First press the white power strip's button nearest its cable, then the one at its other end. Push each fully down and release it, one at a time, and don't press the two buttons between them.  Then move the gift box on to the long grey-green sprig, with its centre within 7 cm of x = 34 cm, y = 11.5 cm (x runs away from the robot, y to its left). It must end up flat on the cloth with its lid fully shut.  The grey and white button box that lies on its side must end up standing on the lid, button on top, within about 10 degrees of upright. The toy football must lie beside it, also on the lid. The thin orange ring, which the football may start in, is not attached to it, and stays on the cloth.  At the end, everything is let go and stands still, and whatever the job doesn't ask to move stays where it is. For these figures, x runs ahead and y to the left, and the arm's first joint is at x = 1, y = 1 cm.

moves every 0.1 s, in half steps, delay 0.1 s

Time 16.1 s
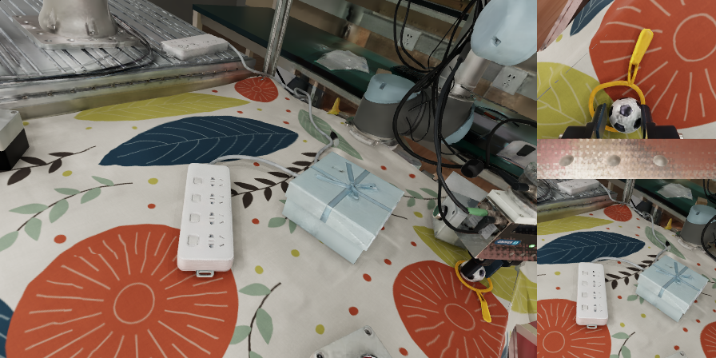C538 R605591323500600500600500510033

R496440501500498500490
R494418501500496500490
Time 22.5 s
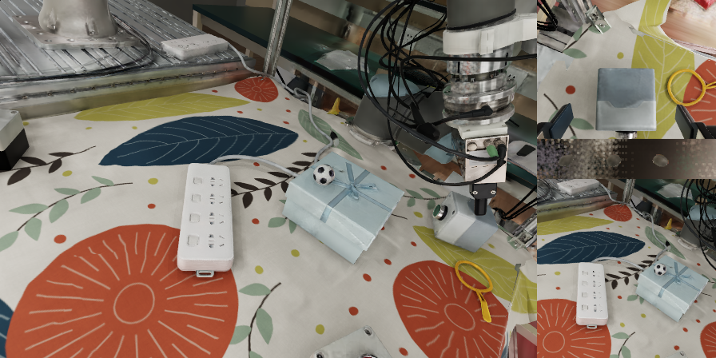C538 R608573349547587482535500594101

R512548494
R513552495
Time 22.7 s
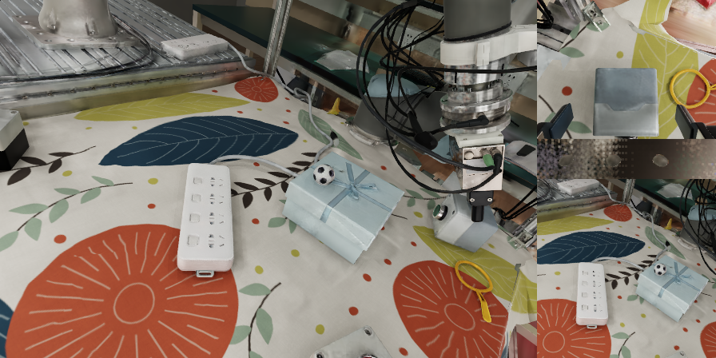C538 R609577348547587482535500594101

R513552495
R511542496
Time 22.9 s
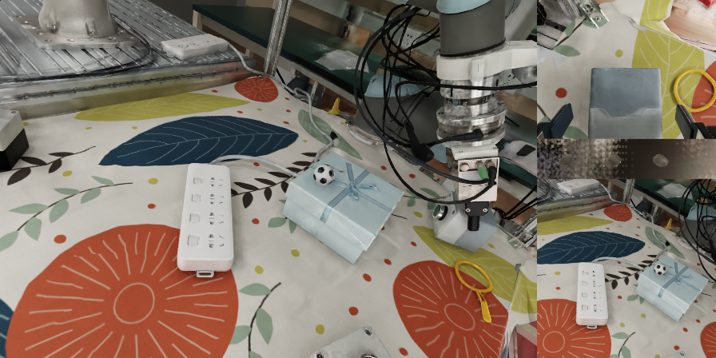C538 R610582348547587482535500594101

R509532498
R504514499500500500460
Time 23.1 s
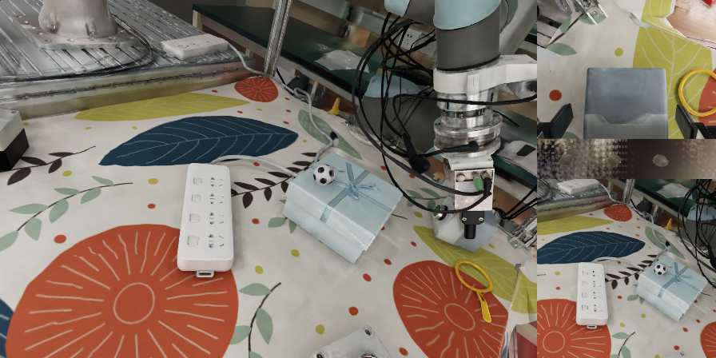C538 R611585348547587483535500594101

R502506500500500500460
R500500500500500500460
